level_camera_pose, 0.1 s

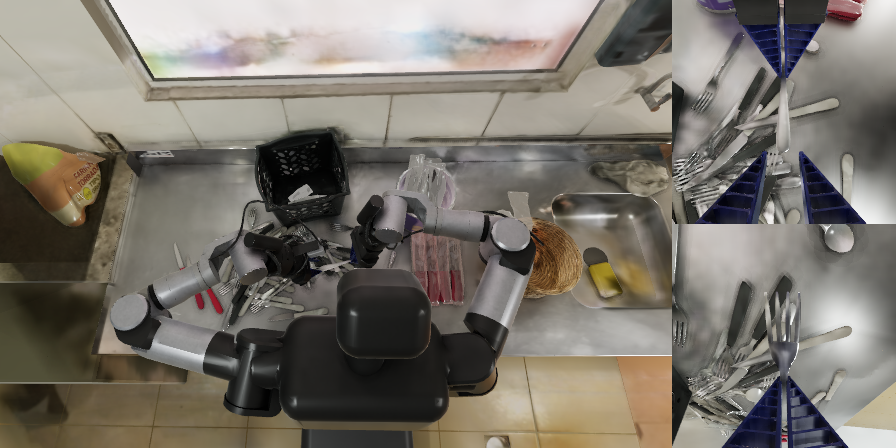R 30 1117 356, -26 96 -7, 26 0 -97, 6. L -73 1086 329, 59 79 16, 26 0 -97, 32. Camera 1219, -2 92 39, 100 2 0
R507779339474596493526500403006 L482772332559579516526500403032

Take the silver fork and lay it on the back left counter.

R507779339474596493526500403000 L483773332559579516526500403032
